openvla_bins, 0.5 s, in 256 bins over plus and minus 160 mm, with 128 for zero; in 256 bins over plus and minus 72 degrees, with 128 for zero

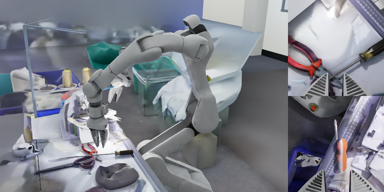R -210 27 2117, -31 88 37, -66 8 -75, 46. L -225 252 1626, 4 89 46, 94 12 -31, 25. Base. Camera 871, 0 -94 -34

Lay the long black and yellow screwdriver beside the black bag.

128 128 128 128 128 128 98 181 135 141 122 198 158 52 128 128 128
